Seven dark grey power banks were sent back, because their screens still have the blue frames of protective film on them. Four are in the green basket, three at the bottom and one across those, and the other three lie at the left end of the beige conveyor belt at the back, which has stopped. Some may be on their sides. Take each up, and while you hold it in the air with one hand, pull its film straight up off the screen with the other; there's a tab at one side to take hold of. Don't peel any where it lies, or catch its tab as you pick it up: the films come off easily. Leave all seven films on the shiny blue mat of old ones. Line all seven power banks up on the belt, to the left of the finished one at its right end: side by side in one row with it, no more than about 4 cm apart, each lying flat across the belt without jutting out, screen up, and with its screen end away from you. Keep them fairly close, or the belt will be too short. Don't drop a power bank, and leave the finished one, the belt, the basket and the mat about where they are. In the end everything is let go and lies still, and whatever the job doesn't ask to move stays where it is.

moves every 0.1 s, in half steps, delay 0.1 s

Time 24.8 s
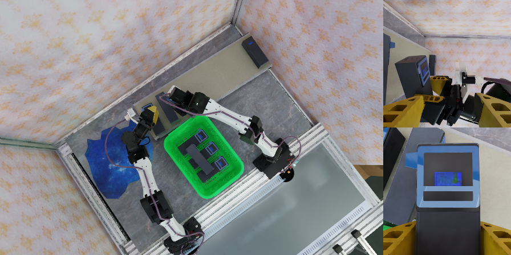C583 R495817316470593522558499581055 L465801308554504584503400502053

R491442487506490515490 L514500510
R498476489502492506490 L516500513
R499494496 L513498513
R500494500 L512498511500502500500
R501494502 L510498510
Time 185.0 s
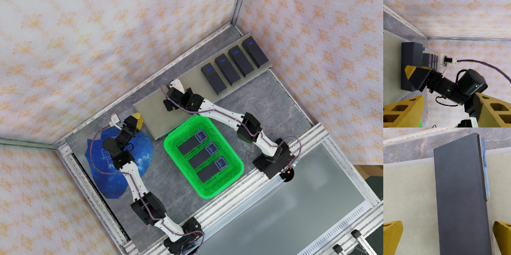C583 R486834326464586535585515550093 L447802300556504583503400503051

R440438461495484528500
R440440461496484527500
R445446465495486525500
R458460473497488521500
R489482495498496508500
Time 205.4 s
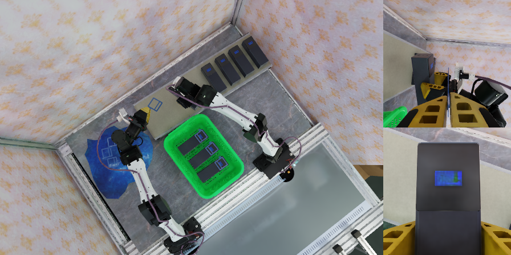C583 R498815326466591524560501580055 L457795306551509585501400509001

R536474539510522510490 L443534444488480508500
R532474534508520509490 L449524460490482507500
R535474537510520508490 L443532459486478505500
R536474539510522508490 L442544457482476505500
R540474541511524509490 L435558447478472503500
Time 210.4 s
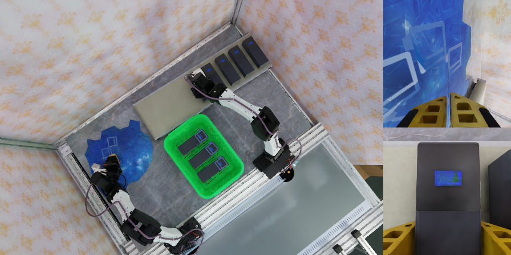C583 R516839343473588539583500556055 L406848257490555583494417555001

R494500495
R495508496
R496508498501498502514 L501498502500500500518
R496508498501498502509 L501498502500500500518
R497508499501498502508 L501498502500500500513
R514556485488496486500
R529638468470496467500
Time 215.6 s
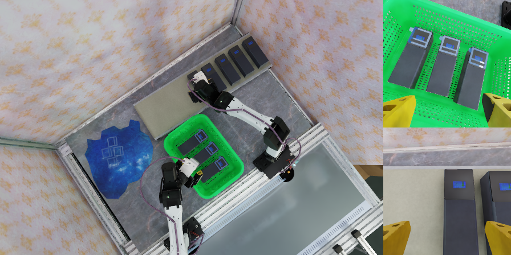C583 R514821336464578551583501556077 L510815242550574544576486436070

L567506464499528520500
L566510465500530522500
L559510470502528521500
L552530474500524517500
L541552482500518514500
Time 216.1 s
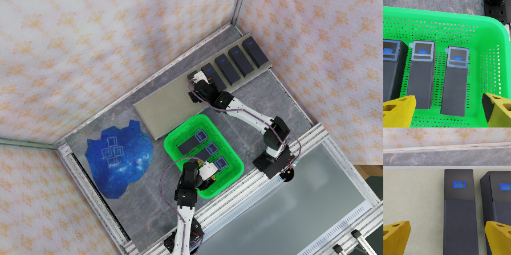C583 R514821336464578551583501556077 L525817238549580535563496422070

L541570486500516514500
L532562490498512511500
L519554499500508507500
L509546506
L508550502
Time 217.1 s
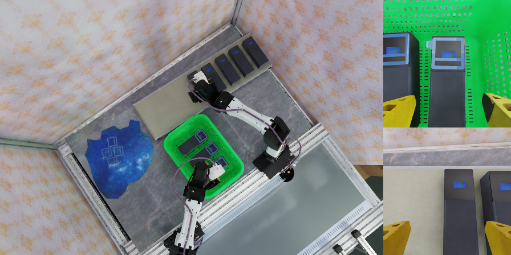C583 R514821336464578551583501556077 L531835237545584531556501417070

L508520494
L509526492
L508530490
L508524490
L506518491
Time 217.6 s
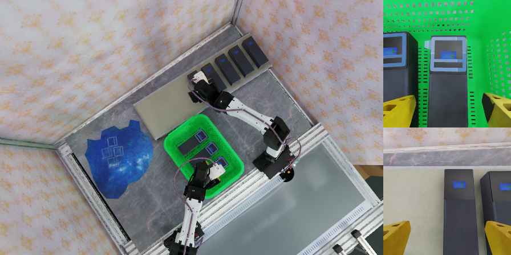C583 R514821336464578551583501556077 L532838237545583532555502417070

L504510492
L506510491
L505510489
L504510488
L502510489
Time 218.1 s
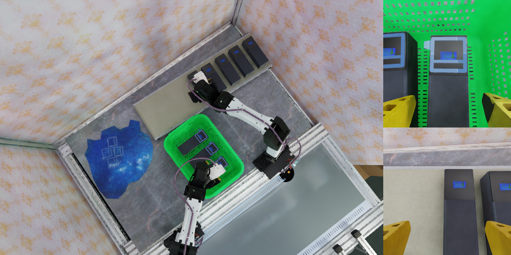C583 R514821336464578551583501556077 L532839238545583532555502417070

L502506492
L502502496
L502500496
hold
hold
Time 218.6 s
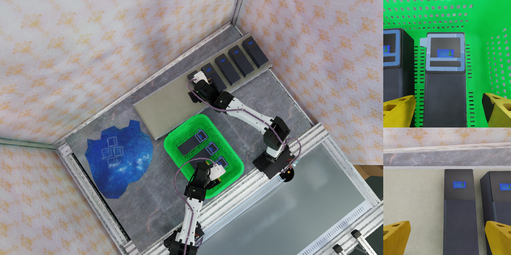C583 R514821336464578551583501556077 L532840237545584531555501417070

hold
L503508501
L506516505
L506526505
L507528507
L504518509
L505512511506502498500
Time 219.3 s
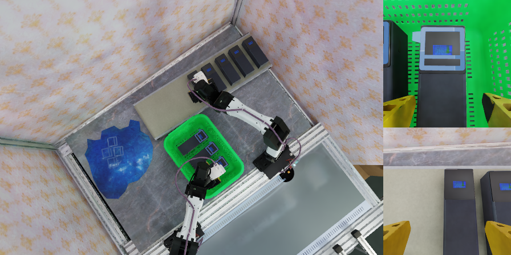C583 R514821336464578551583501556077 L533844236545584529555499417070

L504514509
L504514509
L504510509
L507510510506502498494
L507512510506502498494
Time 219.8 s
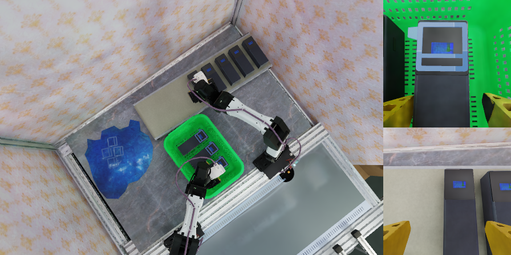C583 R514821336464578551583501556077 L533847237545584529555499417069

L506510508
L506508505
L506508505
L505508504
L505508504
L505508504
L506508505
L506508505
L503506508502502499460
L502504511502502499460
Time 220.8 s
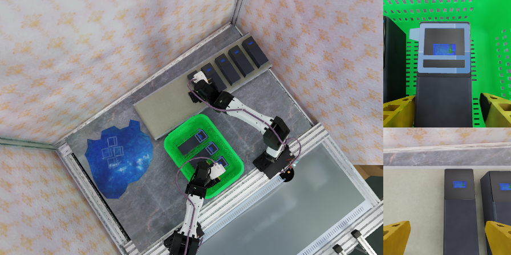C583 R514821336464578551583501556077 L533847238544584531556501417060

L508488502499504496460
L508474502499504496460
L508456502499504496460
L511438502499504496490
L512430504499504496490
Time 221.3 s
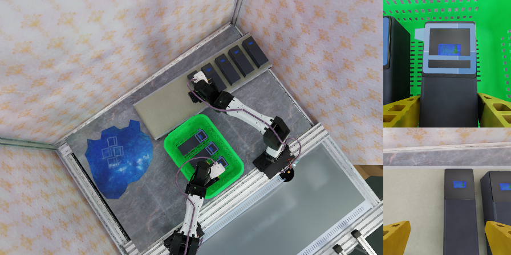C583 R514821336464578551583501556077 L532847238543585530556501417055

L513424505503504493490
L516426513509504492490
L518428519513504491490
L521428524517504489490
L521428527518504488490
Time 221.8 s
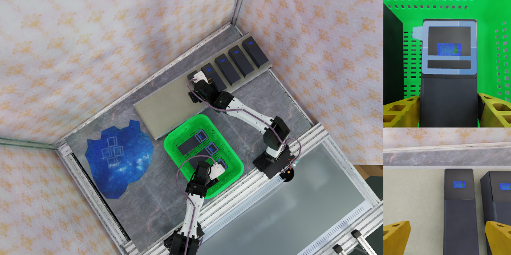C583 R514821336464578551583501556077 L531847235541588524556497417055

L521426527518504488490
L521426527518504488490
L522428529520504487490
L522432533523504487490
L523436538524504486490
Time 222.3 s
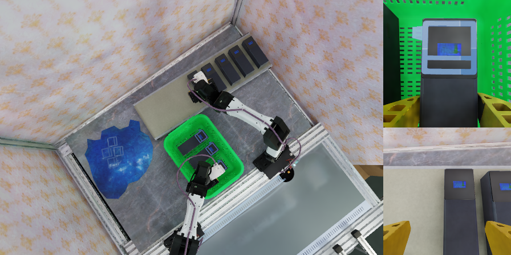C583 R514821336464578551583501556077 L531846233540589521556495418055

L521446539524504486490
L517462532519504489490
L511482524513502494490
L505494518509500496490
L503498515508500497490
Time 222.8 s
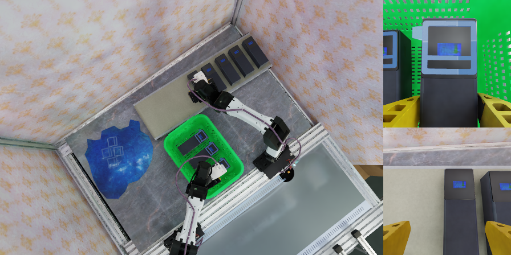C583 R514821336464578551583501556077 L533839236545585527555498416055

L502498513506500498490
L502500511
L499504506
L498504501
L498506501
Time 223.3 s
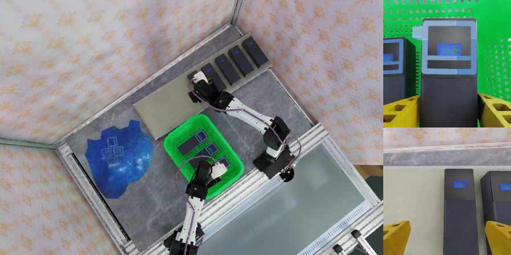C583 R514821336464578551583501556077 L534838238546584530555500416055

L499506498
L499506498
L499488498
L499472498
L499442498
L499414498
L498394497
L493384490
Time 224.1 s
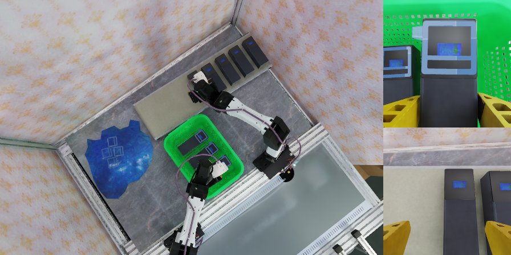C583 R514821336464578551583501556077 L535831240546584530555500416055

L470392499496490501490
L447406507494482502490
L423442518494472502490
L409474530492466503490
L410498535491466504490
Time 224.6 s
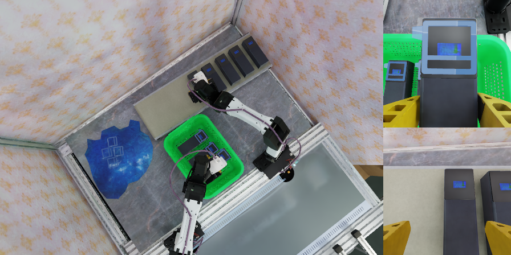C583 R514821336464578551583501556077 L529812247545581538561503421055

L437506521488474503490
L443508529491474504490
L439510542492472503490
L427510552492468503490
L434510545495472503490
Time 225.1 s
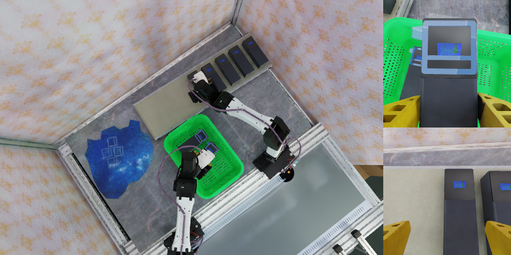C583 R514821336464578551583501556077 L517811253539581543573501431055

L430508550496470505490
L431506552498470504490
L423502564499466503490
L434502552499472503490
L428500554501468504490
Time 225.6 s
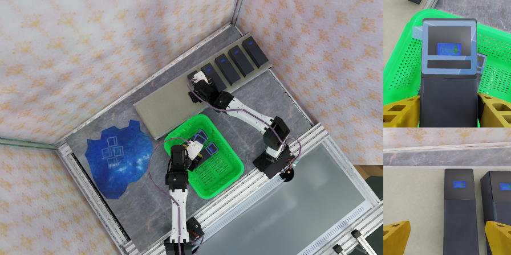C583 R514821336464578551583501556077 L506812262533582547583499444055

L424498559502468506490
L418496568503464505490
L430498557502470506490
L422500556502468506490
L418500558502466506490
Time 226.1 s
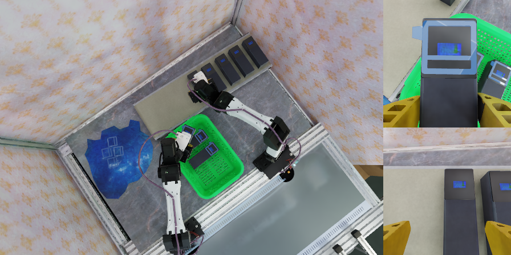C583 R514821336464578551583501556077 L495812271526582551591498458055

L412498567503462505490
L425498553503468508490
L419498552503466508490
L414496556503464508490
L407492566503460508490
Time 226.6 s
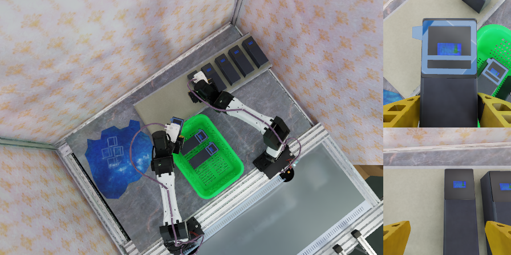C583 R514821336464578551583501556077 L483813281518581555596497473055

L418494551501466509490
L414496544501464509490
L412498541498462508490
L405498552498458508490
L417496542500464510490
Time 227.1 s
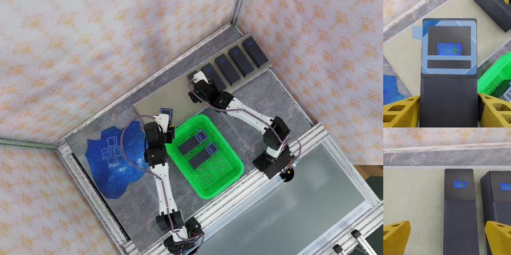C583 R514821336464578551583501556077 L473813291510581558599496487055

L413502540500458510490
L410508539497452509490
L423506536497458509490
L434518531495456511490
L445528515491452511490
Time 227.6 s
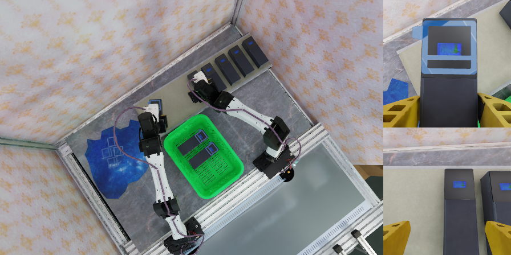C583 R514821336464578551583501556077 L463815301501581559600495505055

L457536508488450511490
L464542508488448511490
L477546506489448512490
L487546506489452512490
L488528503493460514490
